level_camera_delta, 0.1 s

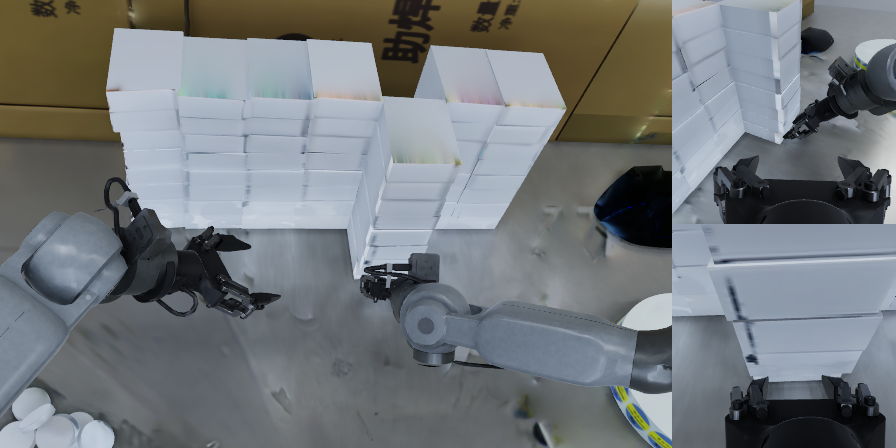R 237 992 633, -7 74 66, 99 0 11, 63. L 15 774 488, 70 58 42, 51 0 -86, 89. Camera 1010, 12 79 60, 99 -15 0

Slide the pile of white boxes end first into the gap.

R502494511502501500499 L500500500500500500500
